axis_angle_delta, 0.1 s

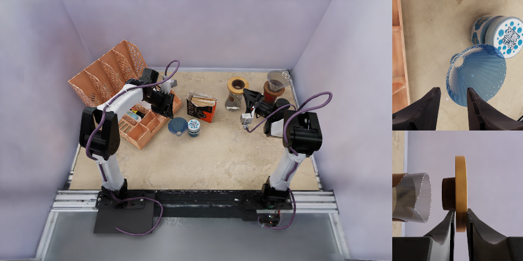R 452 -226 179, 58 82 0, -3 2 100, 12. L 366 120 120, 20 -53 -82, -51 -77 38, 31. Camera -187 4 955, 49 -1 -87, 0 -100 1

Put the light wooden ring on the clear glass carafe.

right position: 0.6 -0.2 -0.4; rotation: -0.25 -0.17 0.95 2.1; gripper: 0.0
left position: -0.2 -0.2 0.0; rotation: -0.53 0.82 -0.20 1.0; gripper: 3.1
